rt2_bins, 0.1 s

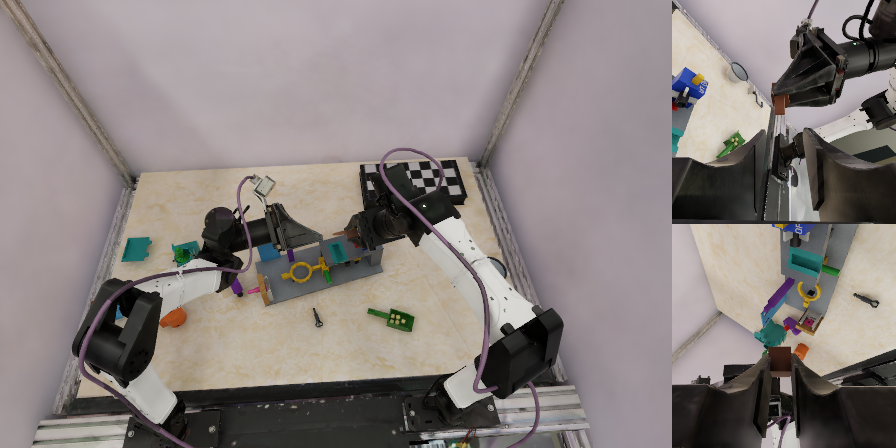R 329 -109 270, 46 28 -84, -83 -21 -52, 20. L 326 -27 276, 17 -98 10, -57 -2 82, 40. Camera -131 -43 983, 56 -3 -83, -6 -100 0

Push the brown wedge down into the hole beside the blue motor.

0 128 128 129 128 128 128 255 128 128 128 128 128 128 142
